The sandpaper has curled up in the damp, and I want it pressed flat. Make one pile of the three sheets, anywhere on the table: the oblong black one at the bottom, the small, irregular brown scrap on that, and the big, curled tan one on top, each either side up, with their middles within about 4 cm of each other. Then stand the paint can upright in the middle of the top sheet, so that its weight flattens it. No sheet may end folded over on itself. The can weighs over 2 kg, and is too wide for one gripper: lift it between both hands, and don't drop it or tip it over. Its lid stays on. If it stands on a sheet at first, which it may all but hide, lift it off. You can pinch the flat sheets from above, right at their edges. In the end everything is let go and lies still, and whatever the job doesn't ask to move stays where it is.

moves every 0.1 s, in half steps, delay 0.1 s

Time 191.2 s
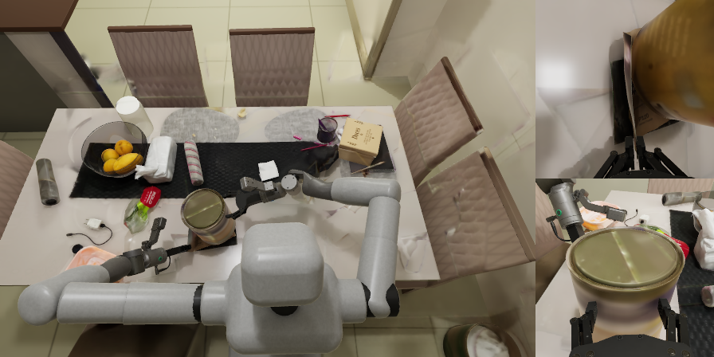C561 R453760361406531484481495598073e578700343 L416802335546578542585448502004e376678271

R498496486500504500500
R498496488500506500500
R498496486500508500500
R498498486500508502500
R498498486500508502500
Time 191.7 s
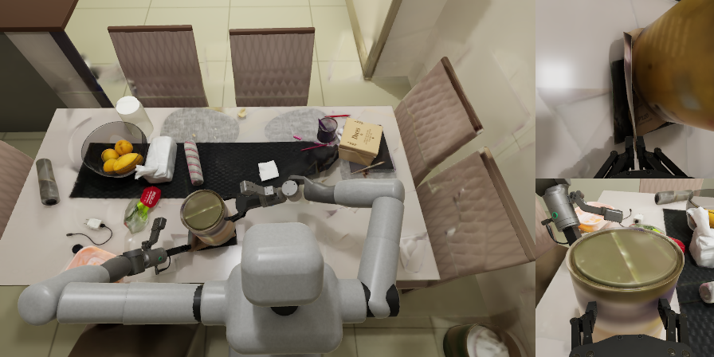C561 R453760359406531490487495599073e580699342 L416802335547578542585448502004e376678271

R498498488500508500500
R499498488500510500500
R499498488500510500500
R499498490500508500500
R499498492500508500500
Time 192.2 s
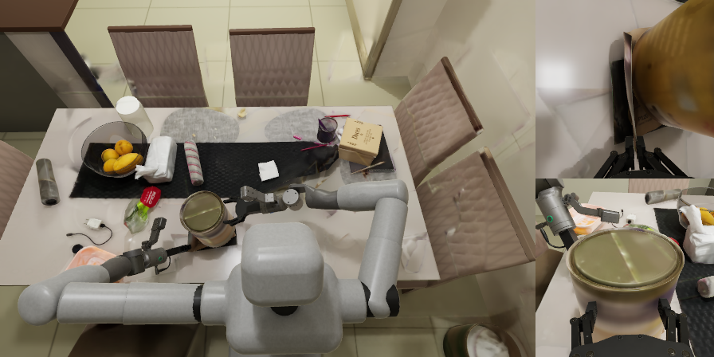C561 R453760356405531497496495600073e583699341 L416802335547578542585448502004e376678271

R499498494500508500500
R499498494500508500500
R499498494500506500500
R499498494500506500500
R499498494500506500500
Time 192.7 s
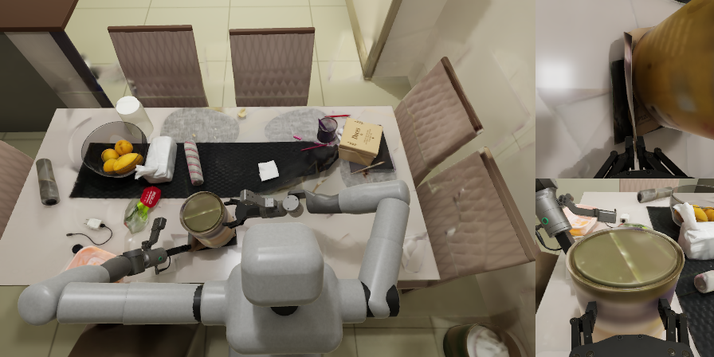C561 R453760354405531504502495600073e584699341 L416802335547578542585448502004e376678271

R499498496
hold
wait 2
R500500500
R502502500500500504500
R504504500
